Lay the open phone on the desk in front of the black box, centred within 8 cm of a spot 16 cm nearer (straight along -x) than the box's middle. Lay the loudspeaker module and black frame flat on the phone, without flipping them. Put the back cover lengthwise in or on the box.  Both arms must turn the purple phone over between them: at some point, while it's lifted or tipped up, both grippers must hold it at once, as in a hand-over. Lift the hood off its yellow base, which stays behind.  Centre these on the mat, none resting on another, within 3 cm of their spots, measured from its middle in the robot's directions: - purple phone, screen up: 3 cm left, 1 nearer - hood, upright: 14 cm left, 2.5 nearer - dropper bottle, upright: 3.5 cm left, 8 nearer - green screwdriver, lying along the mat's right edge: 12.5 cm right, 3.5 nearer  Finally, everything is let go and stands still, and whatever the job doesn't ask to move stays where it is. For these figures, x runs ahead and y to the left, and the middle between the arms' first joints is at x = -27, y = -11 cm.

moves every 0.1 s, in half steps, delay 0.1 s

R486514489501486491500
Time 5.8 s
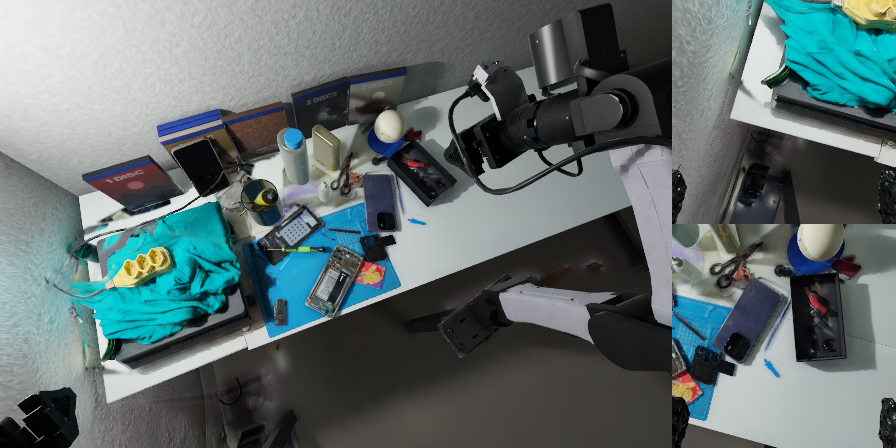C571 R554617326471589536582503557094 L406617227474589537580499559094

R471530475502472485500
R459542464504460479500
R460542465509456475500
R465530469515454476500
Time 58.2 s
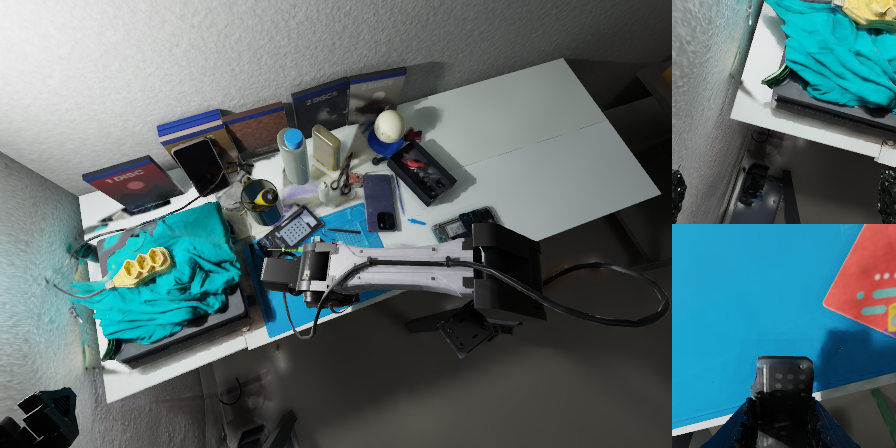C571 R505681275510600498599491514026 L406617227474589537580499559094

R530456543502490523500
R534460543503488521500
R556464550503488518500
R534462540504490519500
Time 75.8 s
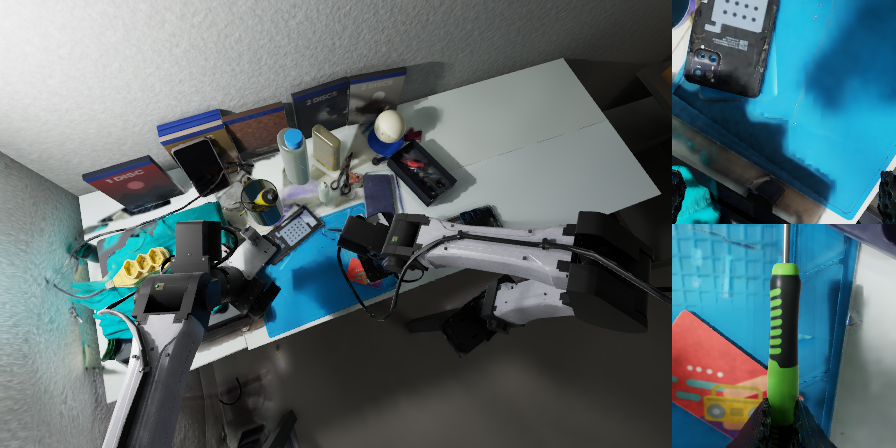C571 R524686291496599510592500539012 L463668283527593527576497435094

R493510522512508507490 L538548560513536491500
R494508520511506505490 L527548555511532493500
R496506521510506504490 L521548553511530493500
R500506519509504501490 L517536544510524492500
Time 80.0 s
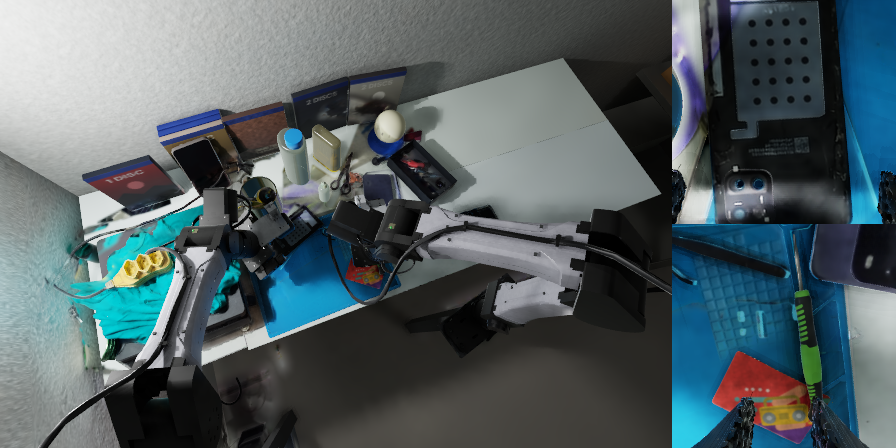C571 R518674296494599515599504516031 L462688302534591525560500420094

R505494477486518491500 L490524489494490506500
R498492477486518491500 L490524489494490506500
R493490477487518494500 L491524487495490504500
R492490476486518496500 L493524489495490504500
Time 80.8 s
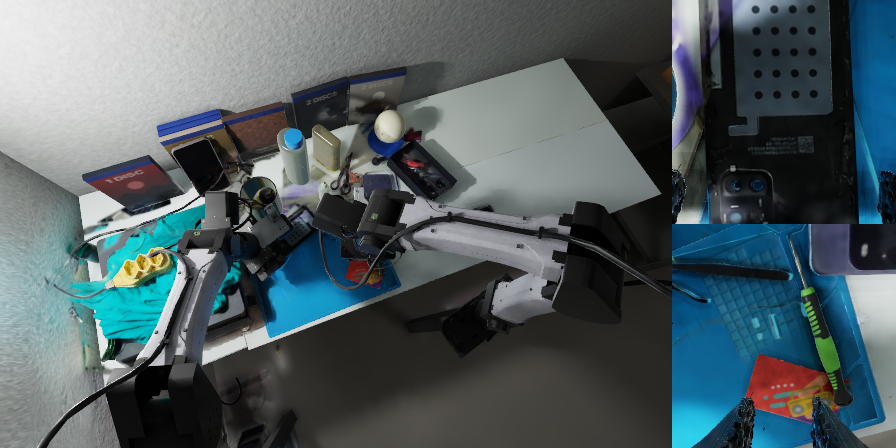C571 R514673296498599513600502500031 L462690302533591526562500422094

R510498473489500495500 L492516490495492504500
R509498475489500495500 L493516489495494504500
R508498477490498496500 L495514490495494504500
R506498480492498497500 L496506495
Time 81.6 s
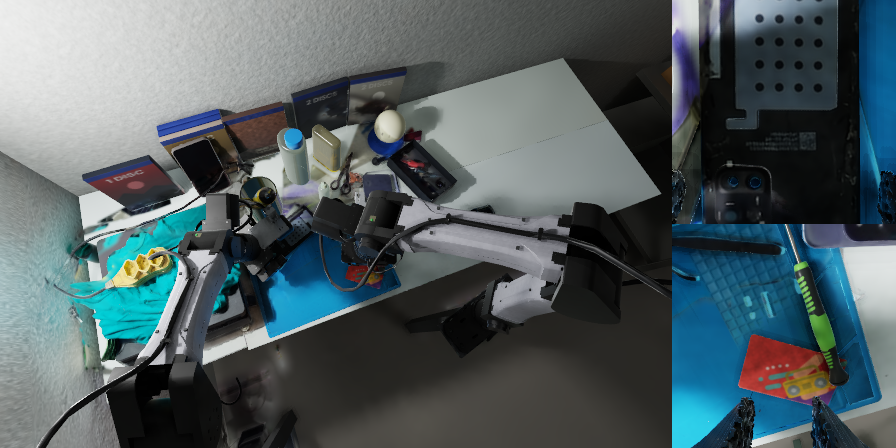C571 R515672292500600508600500499031 L462691302532591526565499424094

L499504494
L499504494
L499504494
L499504494
L499504494498502503473
L499504494498502503473
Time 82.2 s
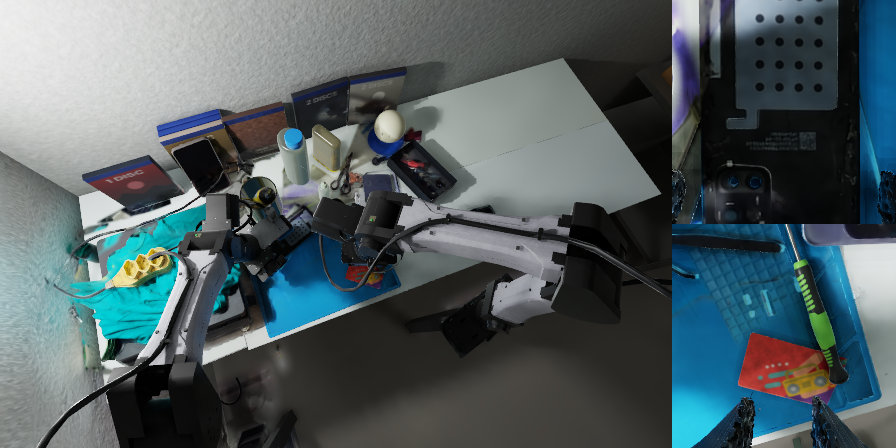C571 R515672292500600508600500499031 L462691301532591525565498424082

L498504496498502503486
L501506491496502502495
L501506491496502502495
L501506491496502502495
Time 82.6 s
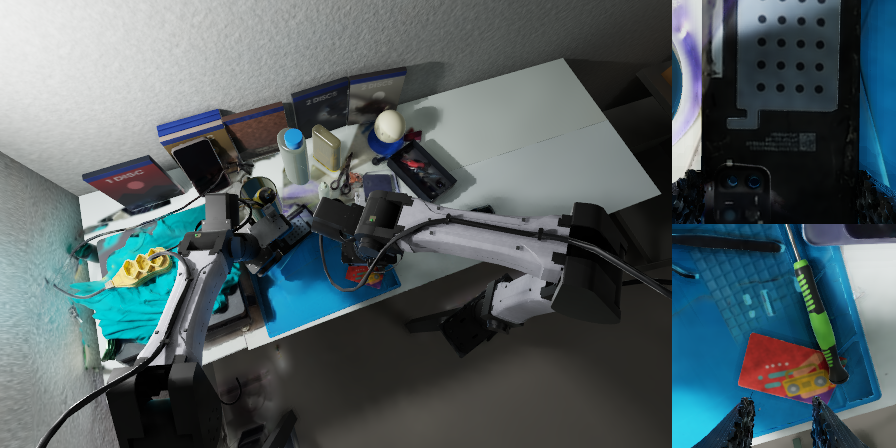C571 R515672292500600508600500499031 L461691302531591527566500424073

L503504492497502501505
L500504493
L500504493
L500504493
L500504493
L500504493
L500504493
L500504493
L505496489497496501500
L509486486497488501500
L515480481497480501500
L521472478497476501500
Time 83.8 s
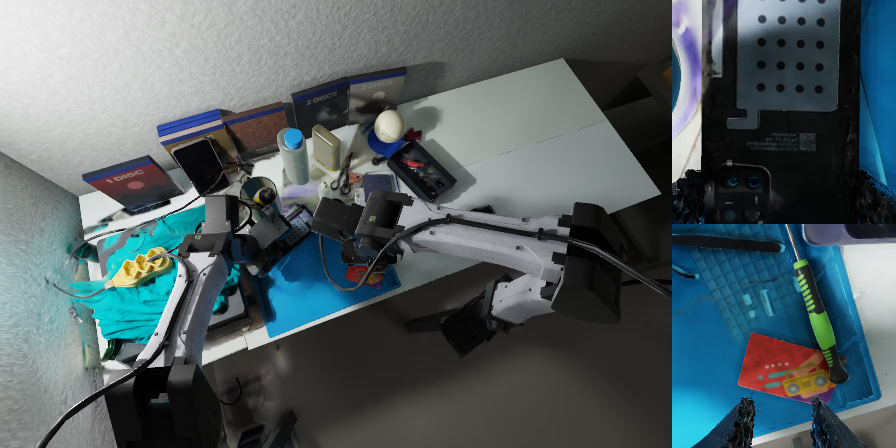C571 R515672292500600508600500499031 L461691301530591527568500427073

L523468479498474499500
L524464484501474498500
L518468495504478498500
L514474504507482497500
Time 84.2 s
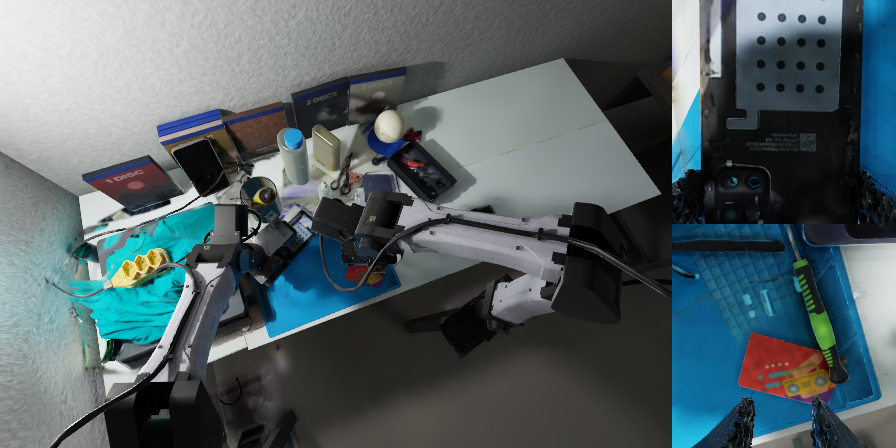C571 R515672292500600508600500499031 L464691296525593527576498435073

L510480511507488497500
L509484513507490497500
L509486513507494497500
L507492511507494497500
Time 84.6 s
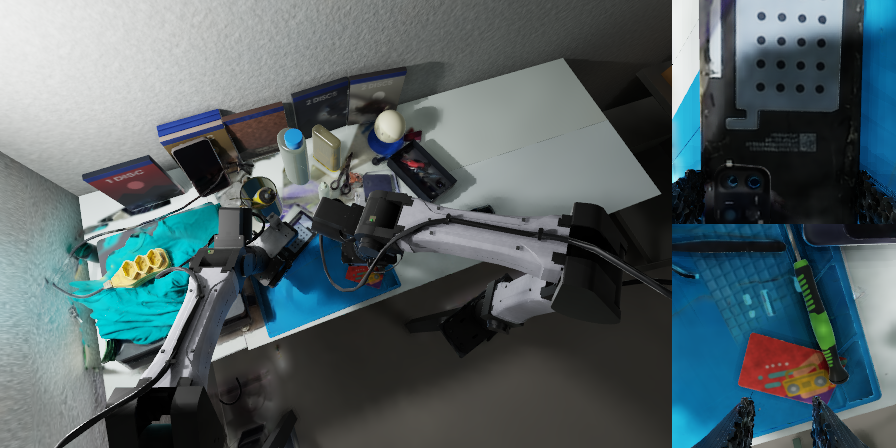C571 R515672292500600508600500499031 L464691296524593528578499437073

L507496511507496497500
L506498509505496496500
L506500509505496496500
L506500509503496495500
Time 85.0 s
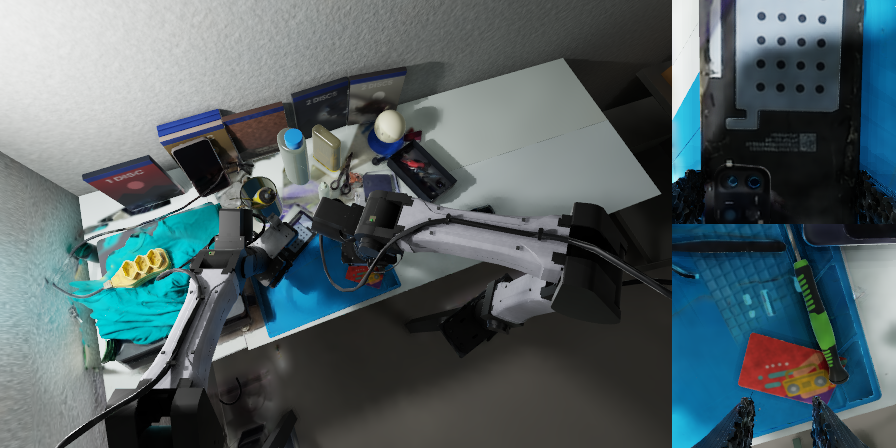C571 R515672292500600508600500499031 L464691296524593529578500437073

L506500509503496495500
L506500509503496495500
L506500509502496497500
L506500509502496497500
L506500509502496497500
L506500509503496495500
L506500509503496495500
R499500502500500500540 L508498510503496495514
R501500503500500500540 L506498509502496497513
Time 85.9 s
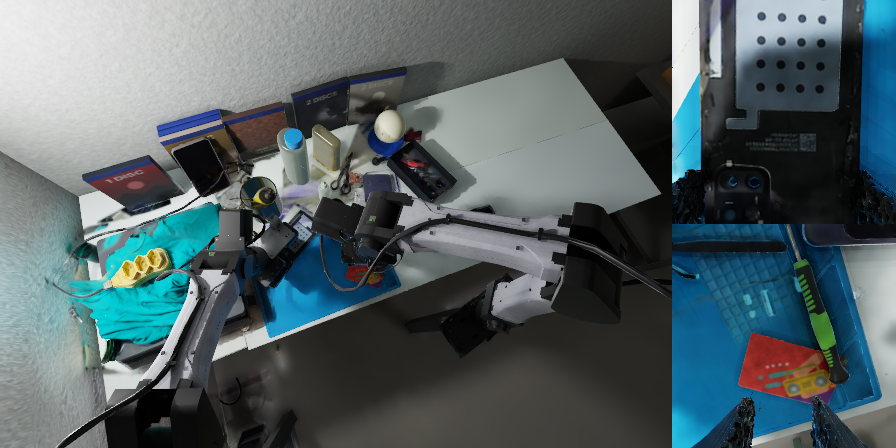C571 R515672292500600508600500499060 L464691296523593530578500437081

R501500503501500498540 L507480507502496497509
R501500503501500498521 L508462505
R501500503500500500511 L518436495
R502500501 L527410484
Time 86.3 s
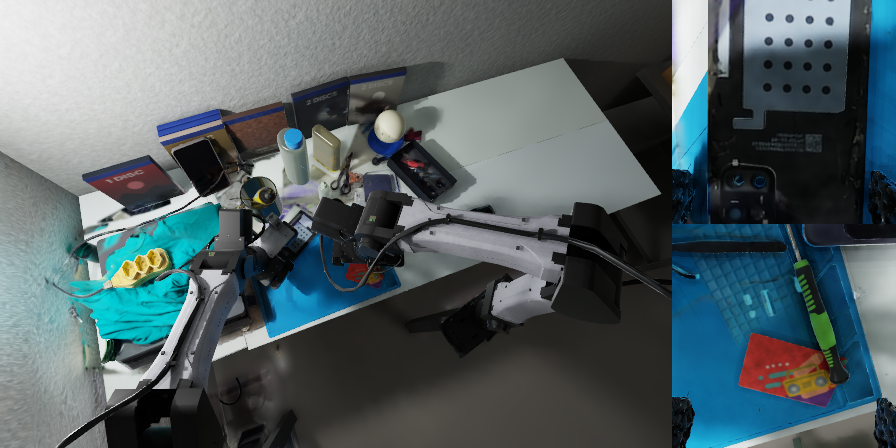C571 R515672292500600508600500499090 L464691295522594528579500438085

R499500502 L533394481505496496500
R500500500 L536376478509496494500
L534372469511494493500
L532378461510492495500
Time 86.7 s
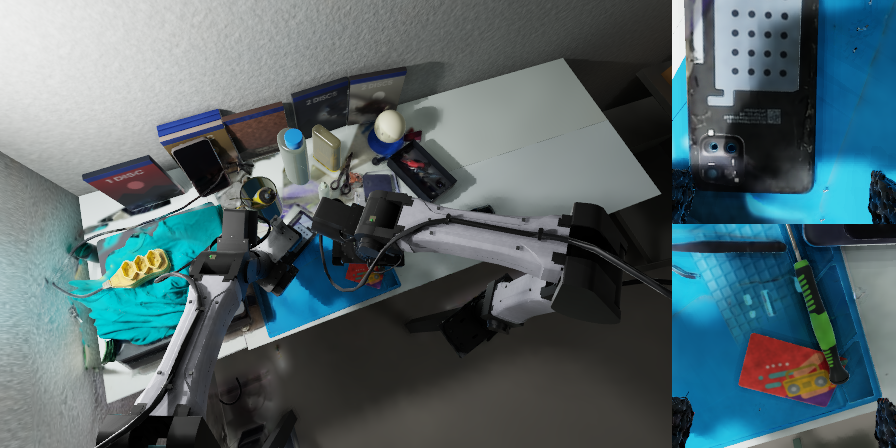C571 R515672292500600508600500499090 L467681290521594526579500438085

L516394449509492494500
L501408439506492494500
L488418433506492494500
L476424433506494494500
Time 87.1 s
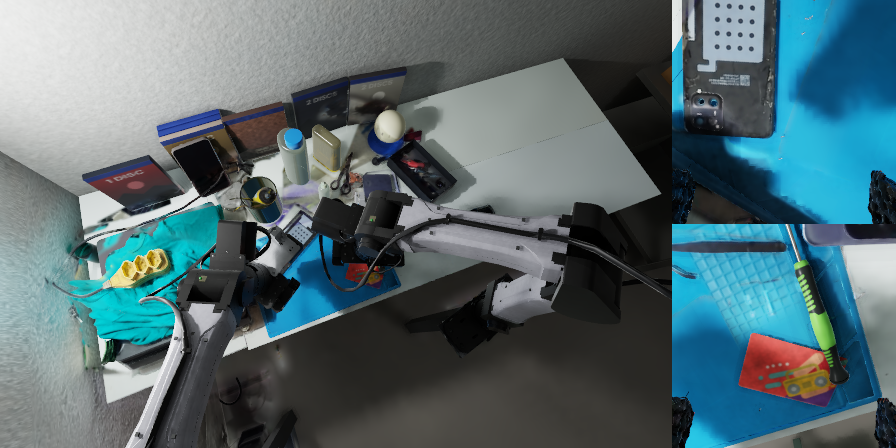C571 R515672292500600508600500499090 L468670278519595526580500440085

L464428437509492494500
L456432439509492494500
L457438437509496494500
L460440437510498495500
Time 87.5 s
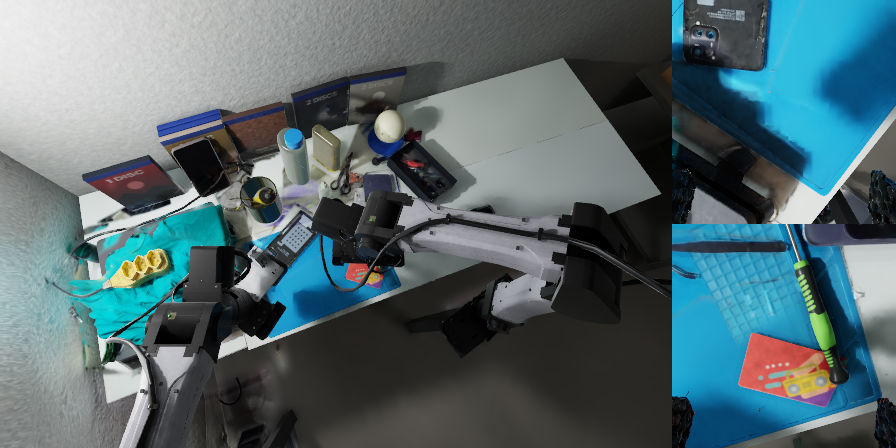C571 R515672292500600508600500499090 L460665266517595525584499445085

L461442435510500495500
L478450460511502493500
R479502499500510500500 L481450459511504493500
R459504498500518500500 L479452454510504492500
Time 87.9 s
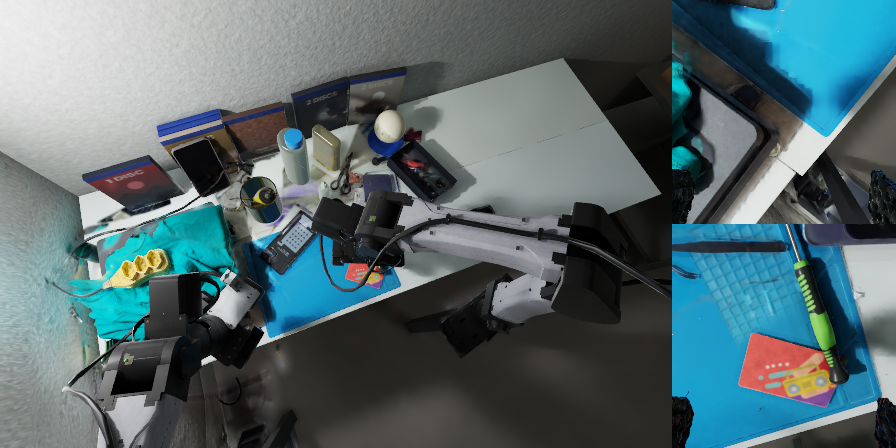C571 R515672292500600508600501499090 L454661258515596525585501447085

R441506496500524500500 L469448438510502492500
R457506494498520499500 L482450458513504491500
R456508491498526499500 L485450457513506491500
R447506490497532498500 L483454452510506492500
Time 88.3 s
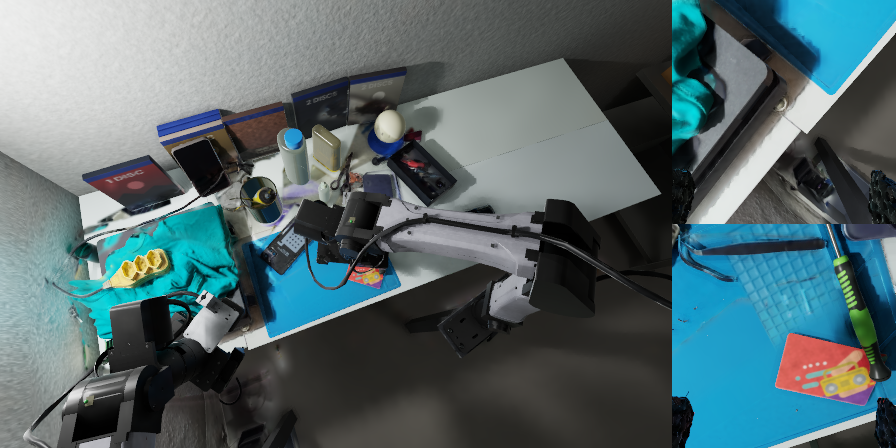C571 R505673292498600509599503489090 L446658248514596525586500449085

R431510489497538498500 L471452437510502492500
R431512485494540494500 L468448430510502492500
R440514483493542493500 L473448431510504492500
R443514481492544490500 L474452432510506492500
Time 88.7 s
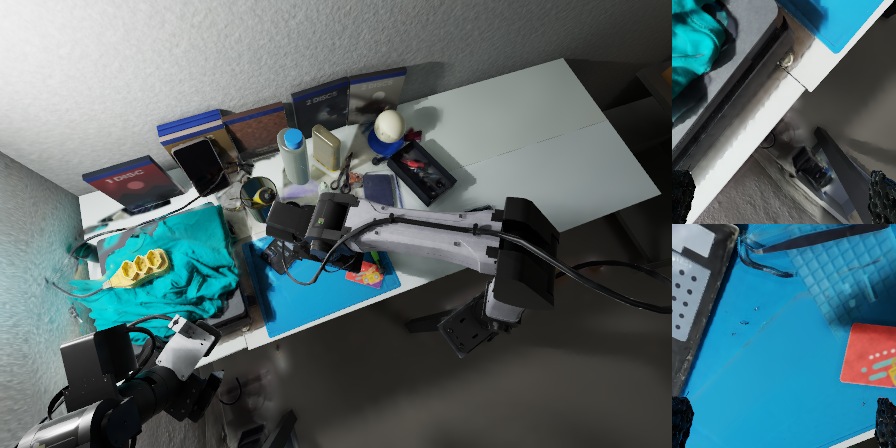C571 R492674292496600509597506476090 L439654238513596525588500452085

R471512482492534490500 L491460454510510492500
R468516480492534490500 L492458457511510493500
R459518479490538489500 L488456455513510494500
R452518479490536489500 L485454457515506495500
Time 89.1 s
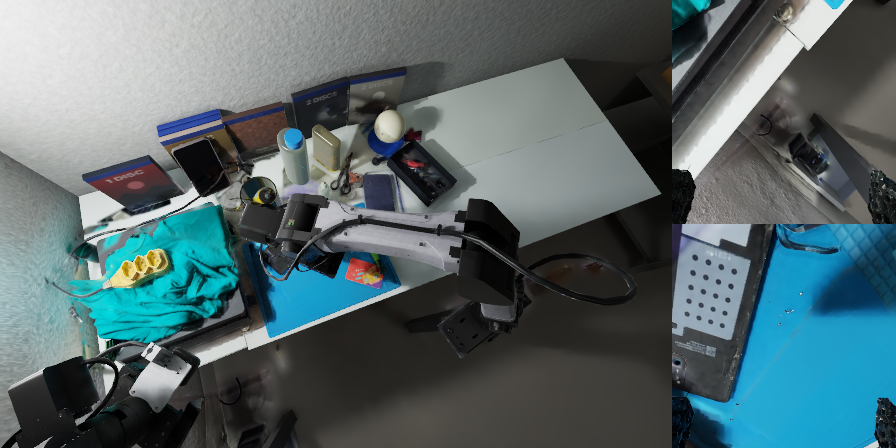C571 R482674292496600509592507461090 L433653228514597522588497453085

R449526480490538489500 L498456477517506496500
R462528481488540485500 L513458499517510496500
R473526483490534486500 L516460512518508497500
R485530486488528485500 L512462515518506497500
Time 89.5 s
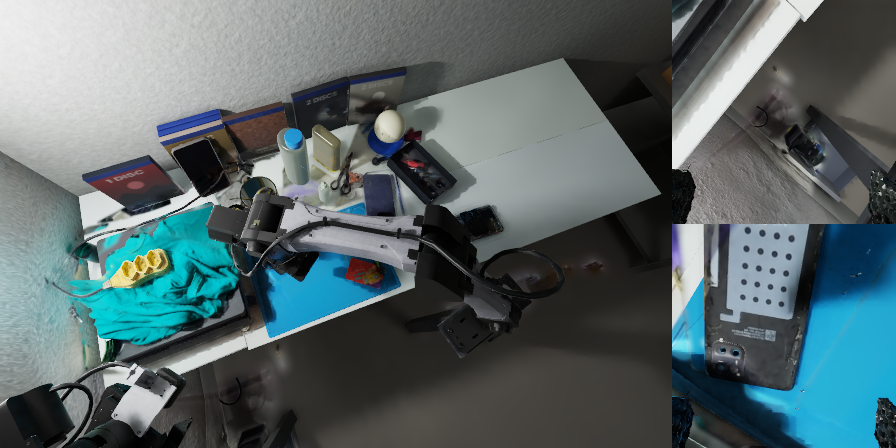C571 R469676292495599509584509446090 L432652223515597520587496452085

R495532485489520484500 L511460516520504498500
R492530486488516485500 L510460518520504498500
R502530485488514485500 L509466515518502497500
R511530486488510485500 L505476510511500498500
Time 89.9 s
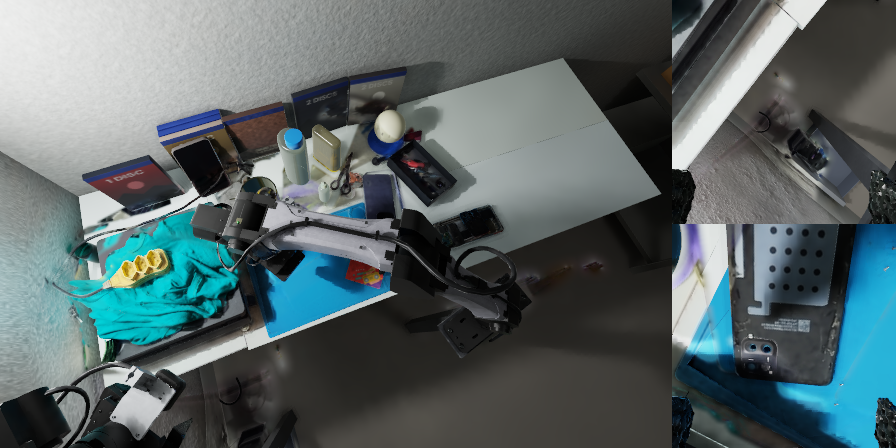C571 R464678293497600509580508441090 L432648225516595526587499450085

R513528487490508486500 L504490505507500497500
R509528489490506486500 L502498504
R507530493490506489500
R509532494490504486500
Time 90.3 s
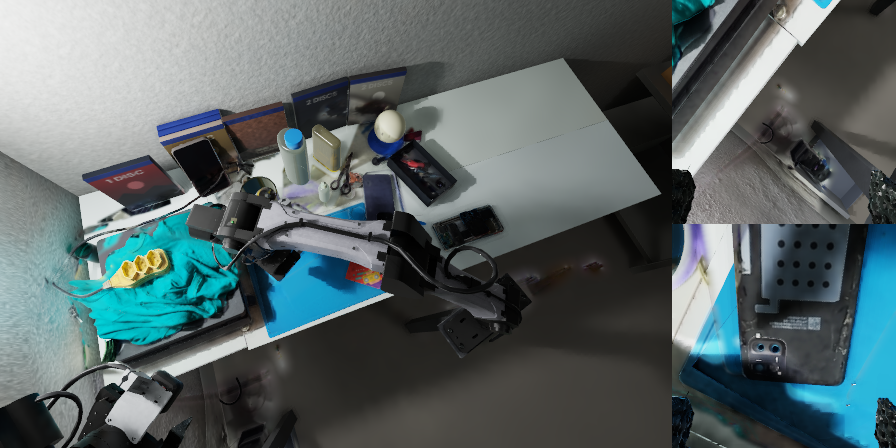C571 R462679294497600509579508440090 L433647225517594529586499450085

R511532493490504486500
R513530491490504489500
R521528490490504486500
R524524489490504486500
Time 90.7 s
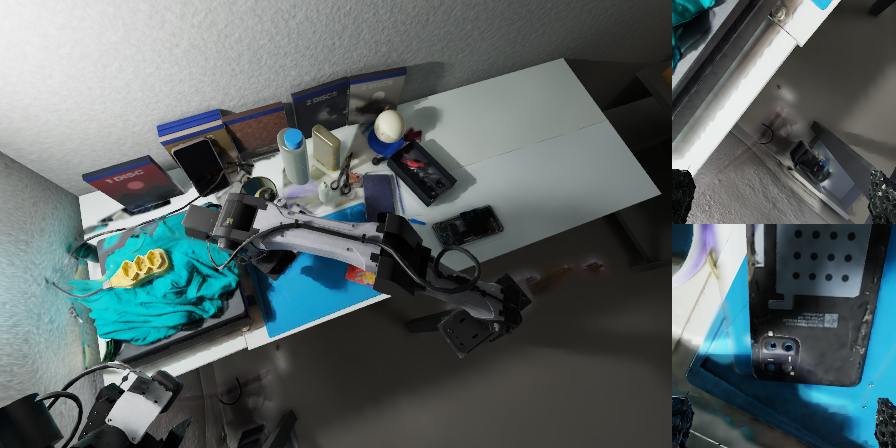C571 R461680294497600509579508440090 L433647225517594529586499450085

R522524488490504486500
R521524490491504487500
R521524490490504489500
R518520490490504489500
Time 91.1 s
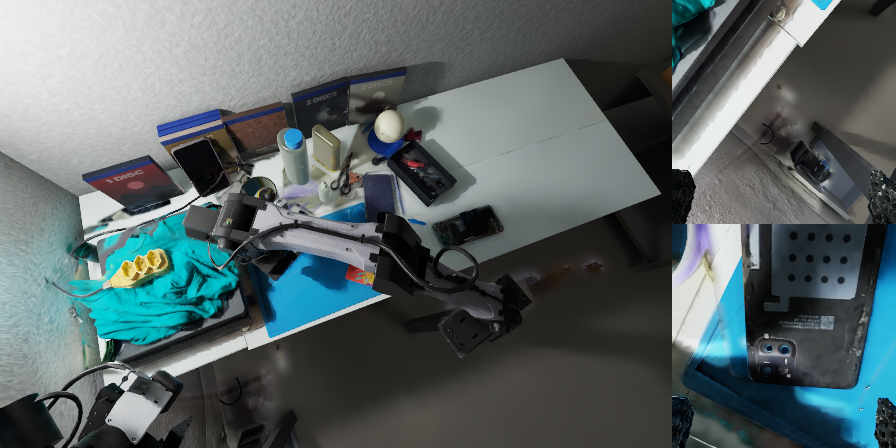C571 R462681294499600508579506440090 L433647225517594529586499450085

R515516491493504493500
R513512494494502494500
R506504499
hold
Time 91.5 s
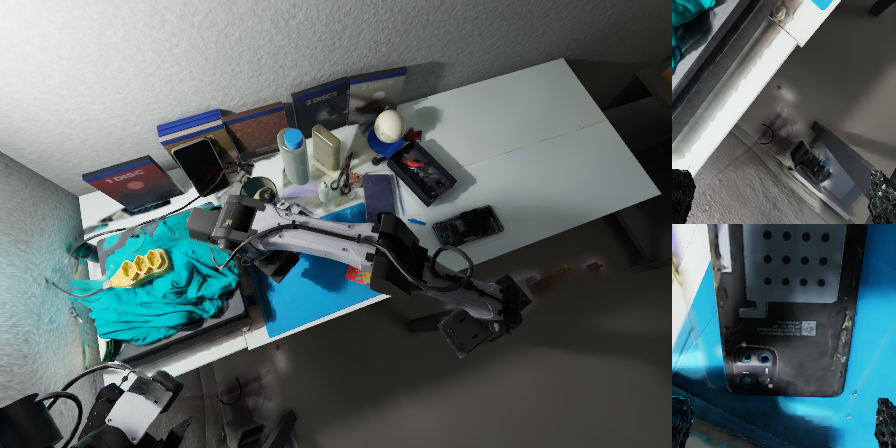C571 R463683293502600505579501439090 L433647225517594529586500450085

hold
hold
hold
hold
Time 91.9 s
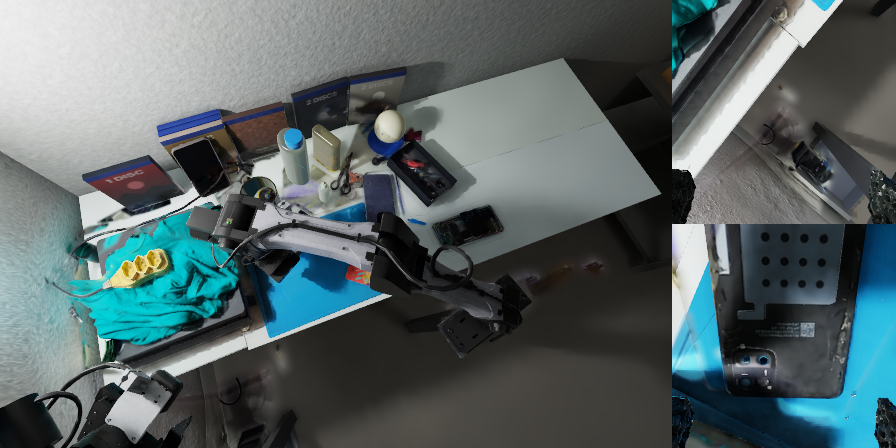C571 R464684293503600504579501438090 L433647225517594529586500450085

hold
R500496500
R500496500
R497494501
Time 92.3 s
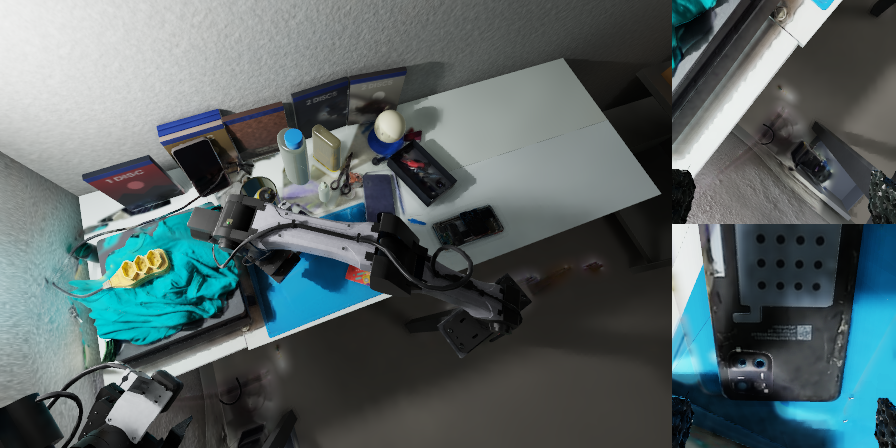C571 R465685293504600504579499438090 L433647225517594529586500450085

R494490501
R492488502
R492488502
R492488502
R492488502
R492488502
R493490500
R496492500
